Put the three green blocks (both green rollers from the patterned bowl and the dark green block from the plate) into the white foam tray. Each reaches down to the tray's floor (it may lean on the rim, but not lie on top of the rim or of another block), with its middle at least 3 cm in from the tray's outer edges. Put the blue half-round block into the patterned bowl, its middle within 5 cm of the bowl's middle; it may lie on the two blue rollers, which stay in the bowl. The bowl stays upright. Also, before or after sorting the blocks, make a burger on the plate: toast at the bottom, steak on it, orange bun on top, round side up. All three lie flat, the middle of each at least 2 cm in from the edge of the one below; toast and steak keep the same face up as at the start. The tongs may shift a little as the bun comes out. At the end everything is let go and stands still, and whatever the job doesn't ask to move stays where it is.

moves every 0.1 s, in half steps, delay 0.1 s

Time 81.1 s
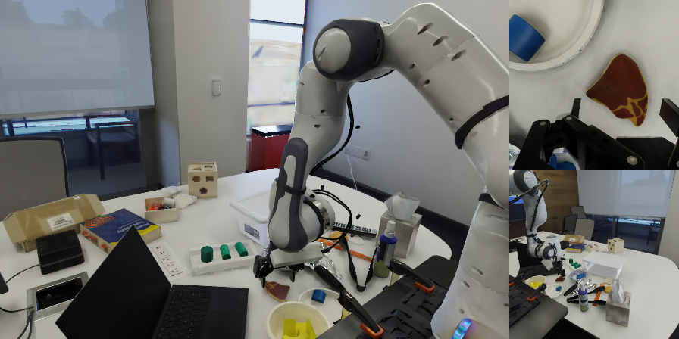C519 R527656446500600503404501471087e555491411

R529420485503458486489
R538426481504452485489
R548440475506448484483
R556452472506446484492
R562466467507446486485
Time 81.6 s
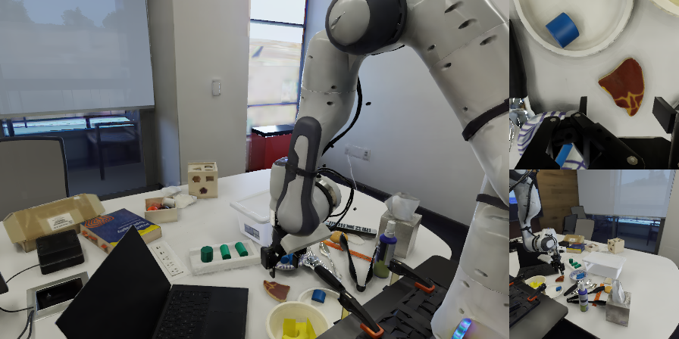C519 R532643443507600506414509449071e556479402

R565478468507446486492
R565486471509446489486
R561492473510444490492
R556500476512446492491
R550504481513448494500
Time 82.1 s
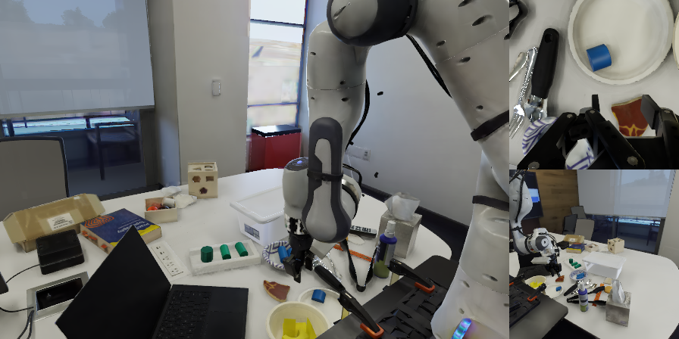C519 R545640436515598513436520426051e553475392

R537508490512458497500
R529518500511464498500
R521522510511468498500
R516524516509472499500
R512524518509474499500
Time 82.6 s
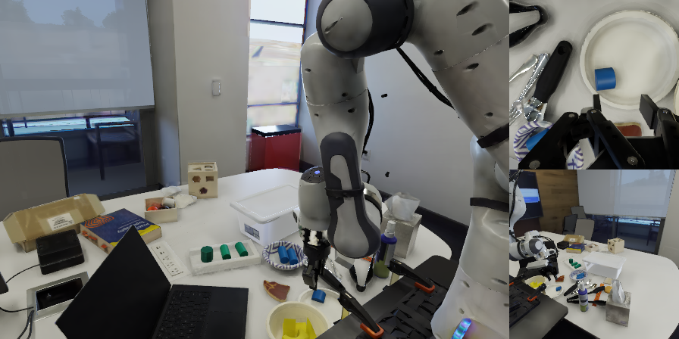C519 R553641431515597521453525416049e547478384

R508522519507476500500
R503522519506482501500
R500524522506486501500
R497524524504488502500
R492520524504490502500
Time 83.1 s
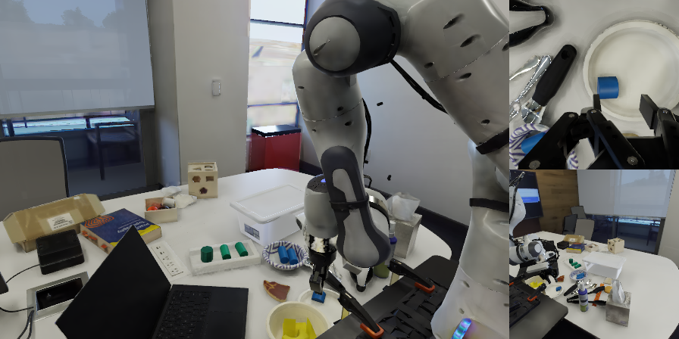C519 R556643431515596523459528413049e543483383

R488516525504490502500
R485514525505490504500
R484512523503490505500
R484512523503492505500
R486510522502492503500
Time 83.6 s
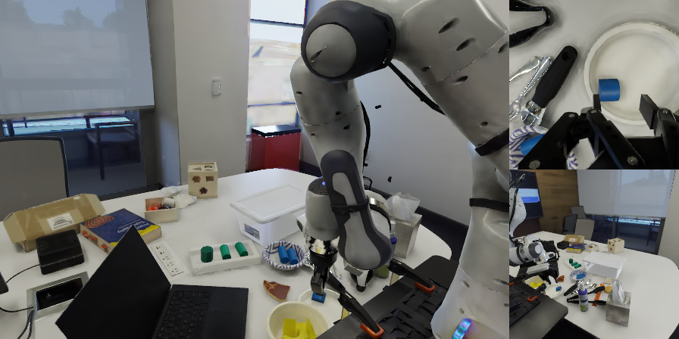C519 R556644432515596524460528413049e541485383

R489510520504494502500
R494508516
R497506509
R501502504
hold
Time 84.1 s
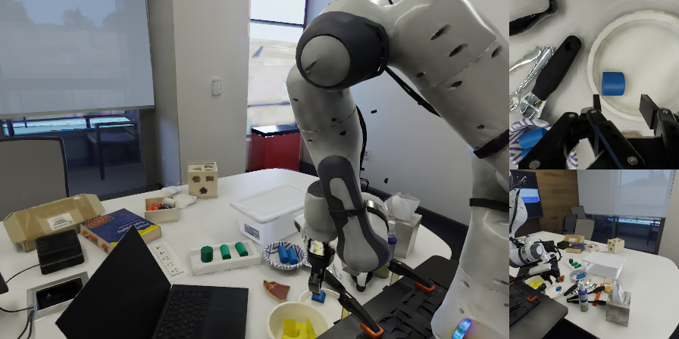C519 R554646434513596526463529412049e540487383

hold
R500496500
R499496498
R499496498
R499496498
R501496497
R499496496
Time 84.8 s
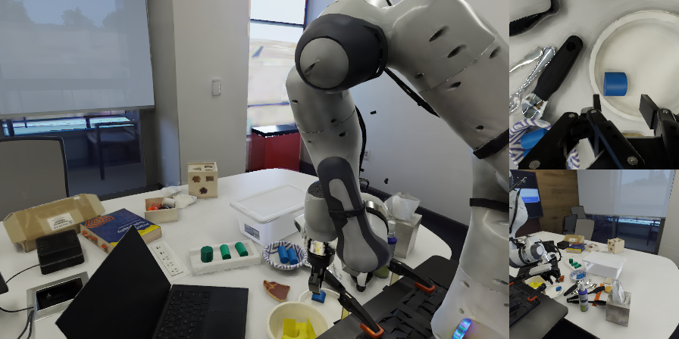C519 R555646435513596526462529412049e540488383

R499496496
R499496496
R499498496
R501498494
R501498494
R502498496
R502500496
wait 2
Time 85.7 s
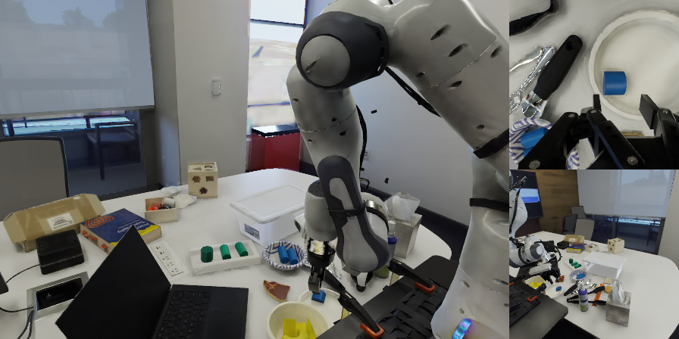C519 R554646434513596526462529412049e540487383

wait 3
R501506502
R502512503
R506530508498502501500
R508542512
R508546516
R506548520
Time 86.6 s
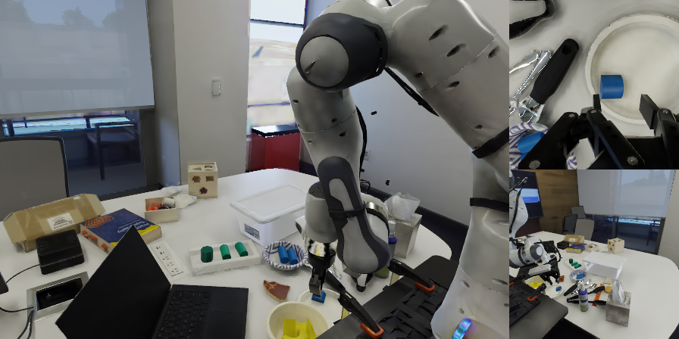C519 R555647434513596525461528412049e540488385

R502548521
R498546518
R498544518
R497542517
R498540516
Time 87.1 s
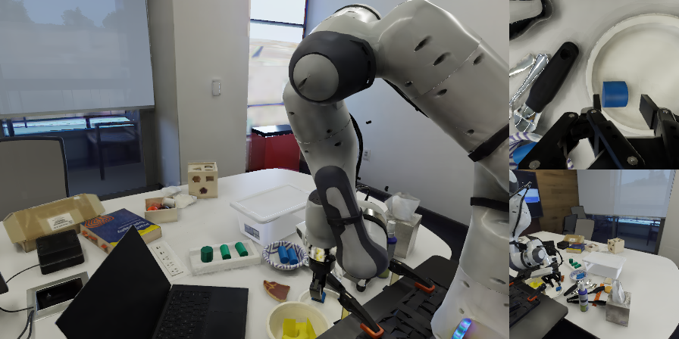C519 R556652435513596524461528412049e538493388

R498536516
R500534514
R499530513
R498526511
R497522509
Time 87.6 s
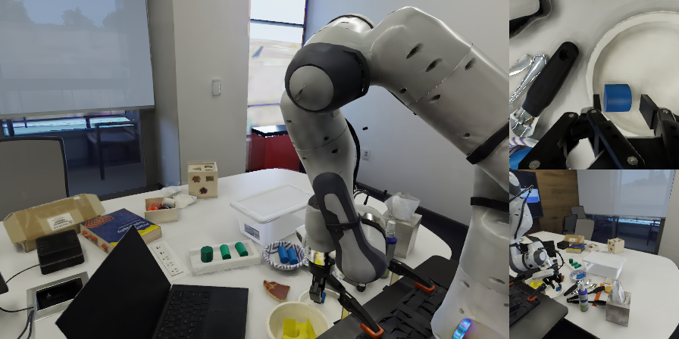C519 R557655436513596525462528412049e537497389

R497520509
R498518508
R500518507
R501514504
R499508503
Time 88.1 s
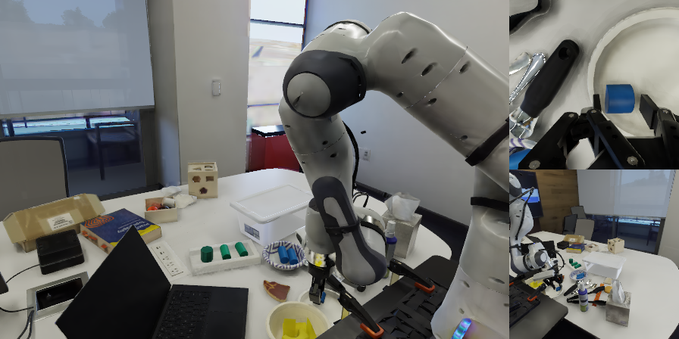C519 R556657437513596525462528412049e536499390

hold
hold
R496496498
R498496497
R498496497
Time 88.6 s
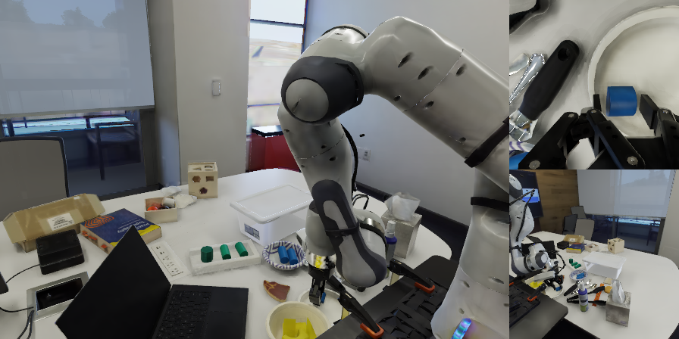C519 R557658438512596525461528412049e536501390

R498496497
R498496497
R498496497
R498496497
R498496497
R499496498
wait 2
R504498499
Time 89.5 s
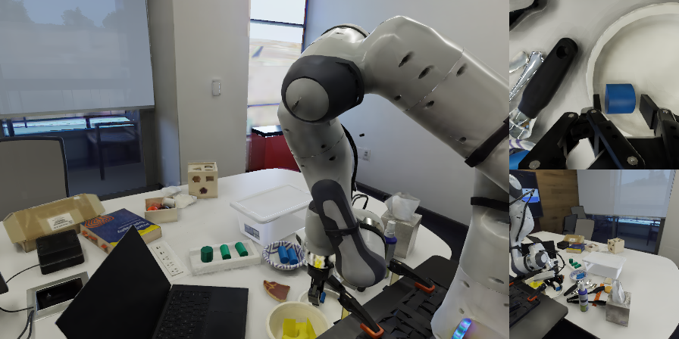C519 R556658437512596526461528412049e536501390

R504498499
R504498499
R504498499
R504498499
R504498499500500500460
R504498499500500500460
R504498499500500500460
R503498501500500500464
R500498500501500502470
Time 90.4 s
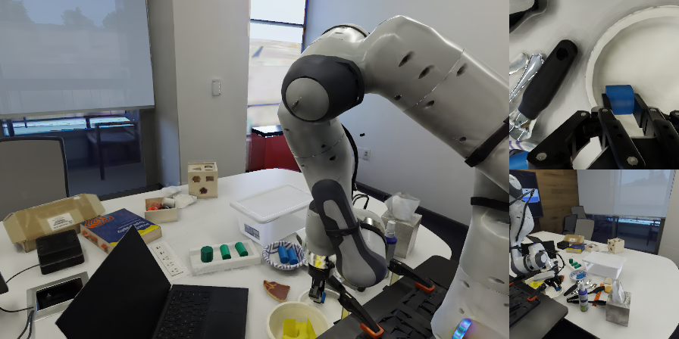C519 R556658437512596525461528412030e536500390

R498500501501500502470
R498500501501500502470
hold
hold
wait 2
R500492500
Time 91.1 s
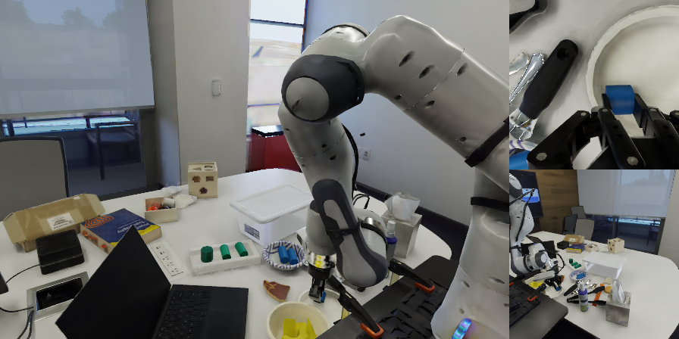C519 R556658437512596526461528412029e536500390

R500482500
R500458500
R498434501
R492416510496492501490
R491406518490484500490
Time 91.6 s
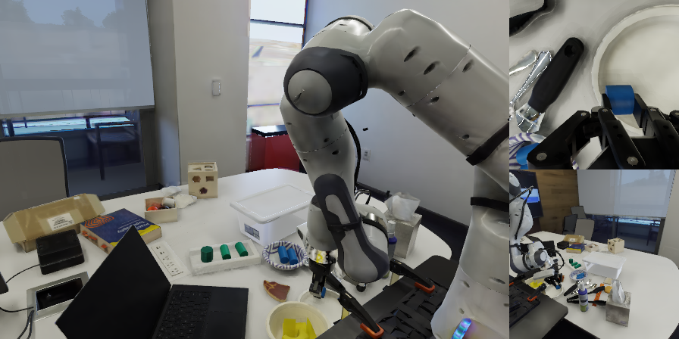C519 R556653438510596527461529413029e538496390

R484414537486478500490
R481424557484474501490
R477444576482474502490
R471460590482472502490
R464476600484470501490
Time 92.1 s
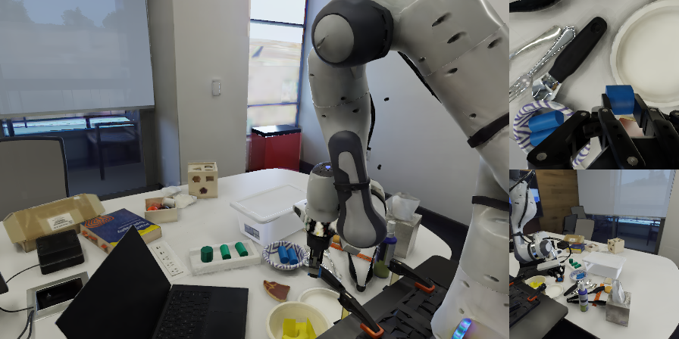C519 R552641444506598520471521406029e552480397

R460486605487470502490
R458494606486470500490
R457500604486468500490
R457504604486468500490
R455508605486468500490
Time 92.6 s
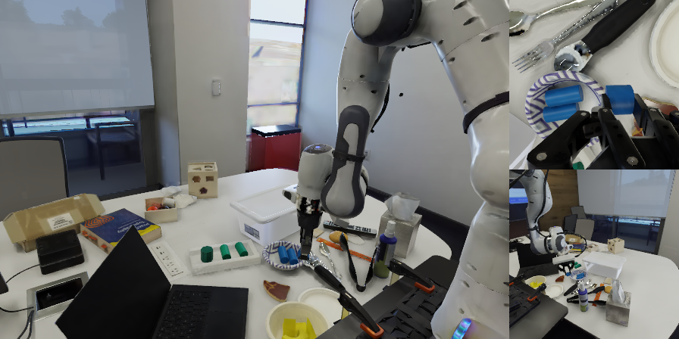C519 R546638460501599511488511401029e575476415

R455518601486470500490
R452528593484472501490
R458532570484480501490
R461542556485484503490
R465546545487488502490
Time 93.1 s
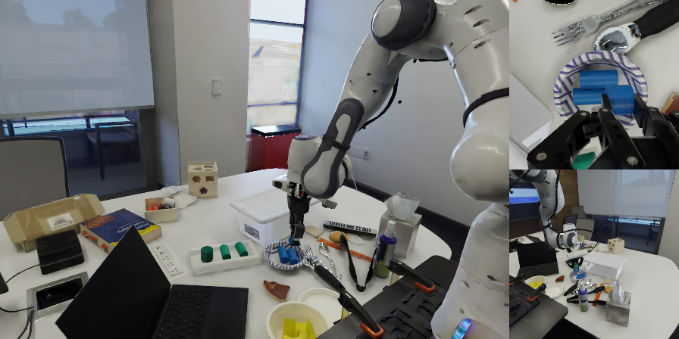C519 R541637476501600505505505400029e587481425

R470544537489490502490
R476544529492494503490
R481542518492498503490
R486540512494500502490
R490536510494500502490
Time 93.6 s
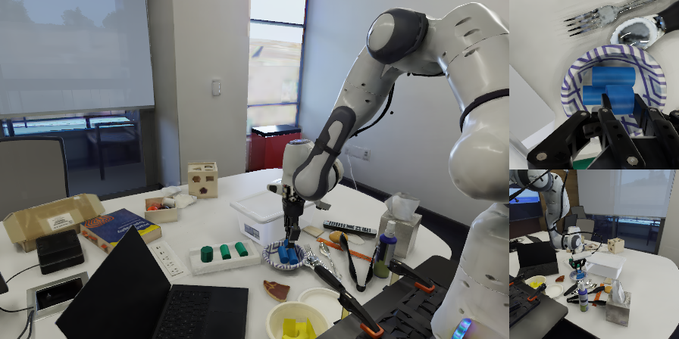C519 R539643480501600502510502401029e588488430

R490532510
R491528511
R491526511
R492524513
R492522513
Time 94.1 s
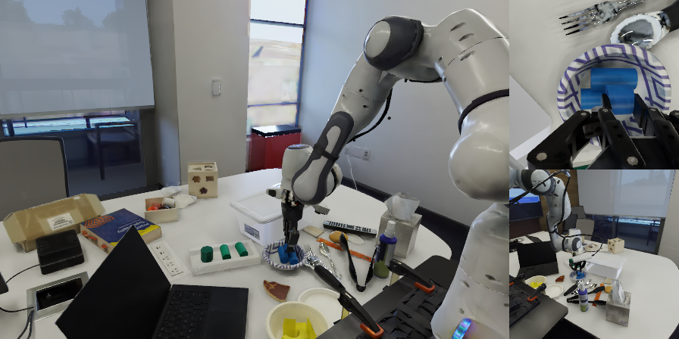C519 R538647480501600501510501400029e588491431

R492522513
R493518512
R493516512
R493514512
R492512513
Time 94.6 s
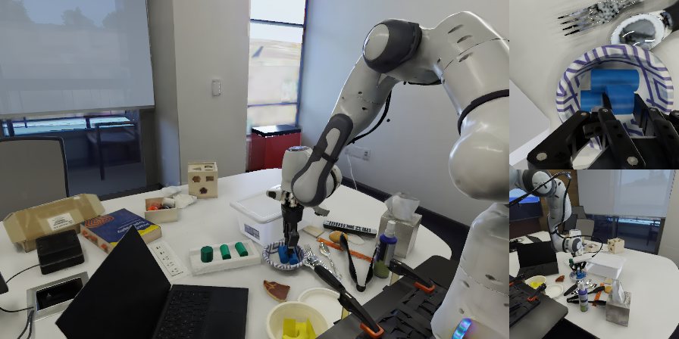C519 R538648480501600500509500400029e587492432

R491512511
R492512510
R493510504
R497506502
hold
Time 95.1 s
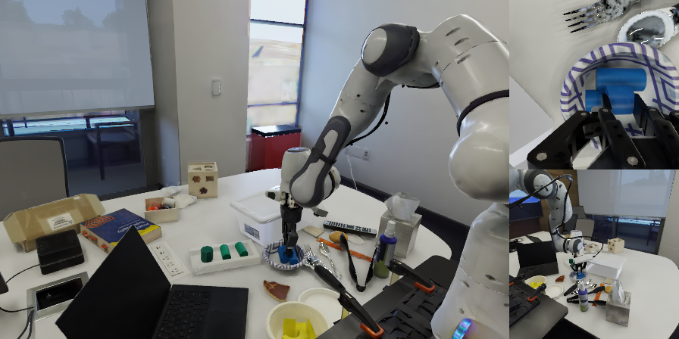C519 R537650482500600500510500401029e587494433

hold
R503496498
R503496498
R502496496
R501494497
R501494497
R501494497
R502494499
R502494499
R502494499
R501496497
R502496496
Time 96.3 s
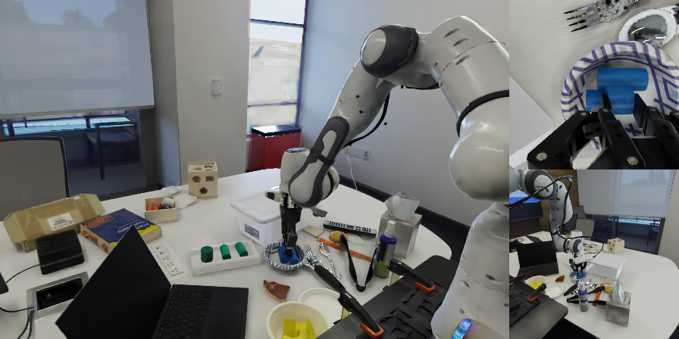C519 R537650482500600500510500401029e587495433

R501498494
R501500494
R501500494
hold
hold
hold
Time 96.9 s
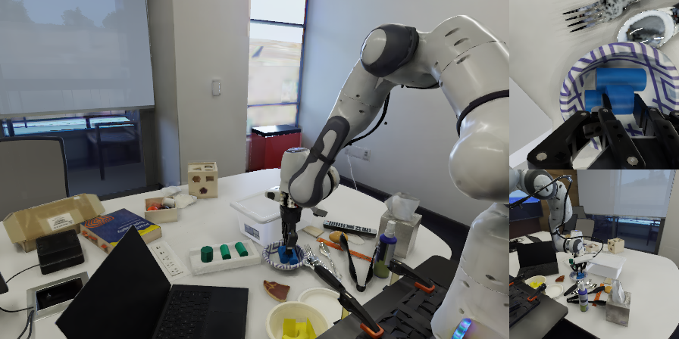C519 R537650481501600500510499401029e587494433

hold
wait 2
R498500501500500500516
R498500501500500500516
R498500501500500500516
R498500501500500500509
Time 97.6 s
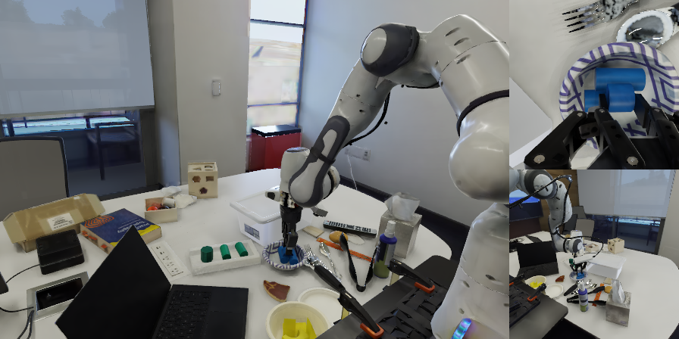C519 R537650481501600499510499401040e587494433

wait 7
R501492502
R501482502
R503460505
R508438504
R526434521499512503500
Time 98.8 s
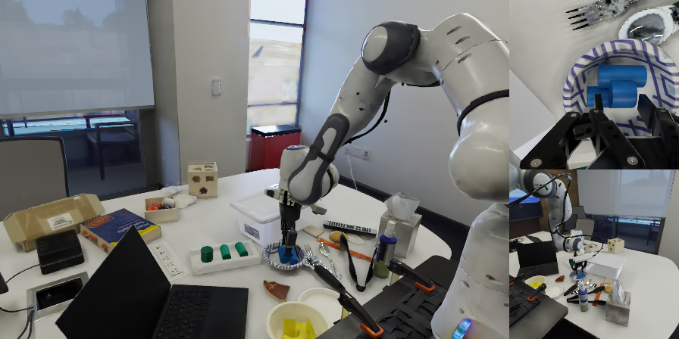C519 R536647482501600500510500400045e588493432

R545436535499522506500
R561454548498532508507
R569472555498536511507
R568488558498538511510
R562498559501538512505
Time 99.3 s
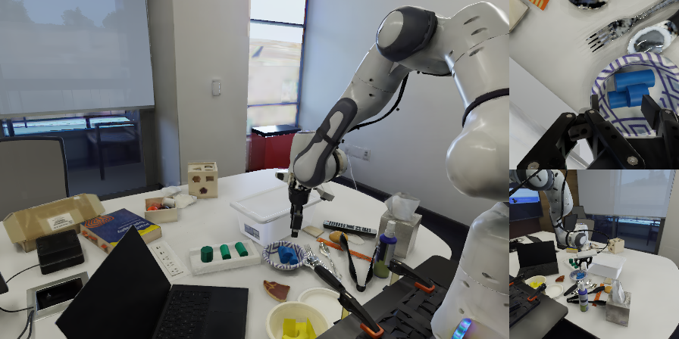C519 R544638491497600500492500400052e594487430

R555502567501540512509
R548502574503542512505
R547506579506542513509
R546512582507542514505
R547518584507544514509
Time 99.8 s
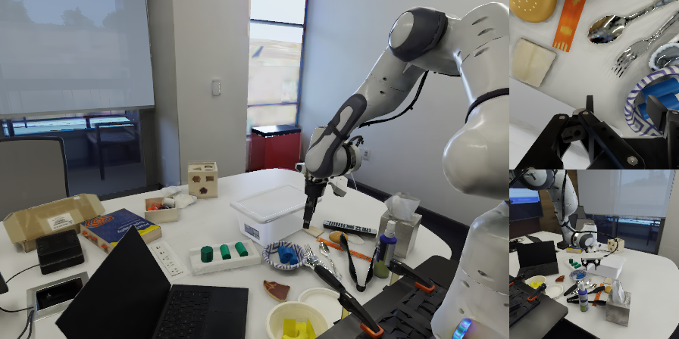C519 R556635502492600502468499405064e602487432

R550524587507544514505
R551530589509544513506
R549532590510544510500
R547542587510542510500
R540546580508538509500
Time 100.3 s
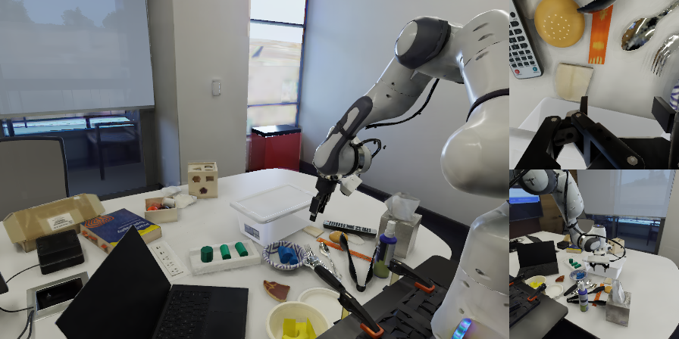C519 R567636514487599508444499417074e607491434

R530546569508532509500
R519550557509528506500
R513550547509522506500
R507550539508518504500
R504546534507516503500
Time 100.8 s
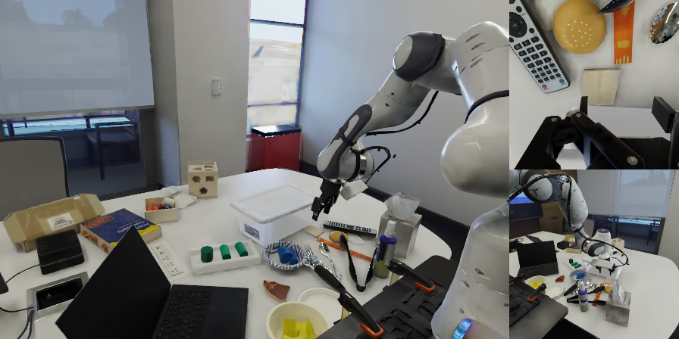C519 R572641523485598512430499429074e608497437

R504542531507514503500
R503536529506510501500
R502536525506508501500
R503536522504506499500
R502538521504504499500
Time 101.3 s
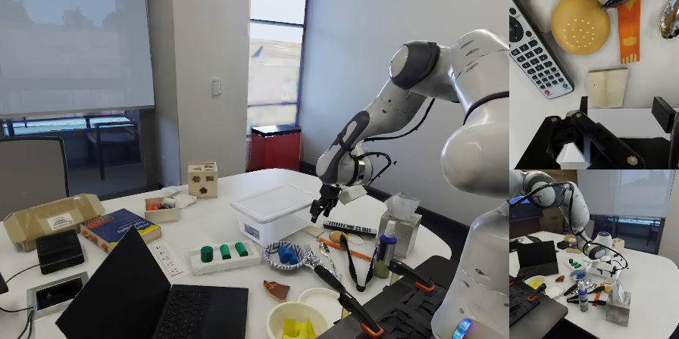C519 R572645525485598514426498433074e608502438

R503532519506502498500
R503528519506502498500
R504524517506502498500
R504520517
R506518515
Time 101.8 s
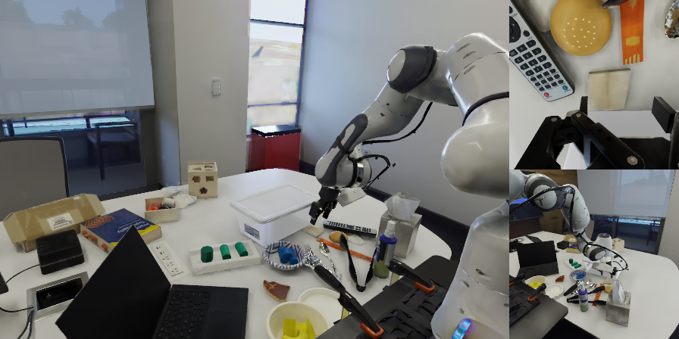C519 R571647526485598514426498433074e607504439

R506518515
R505518511
R503514508
R501508504
hold
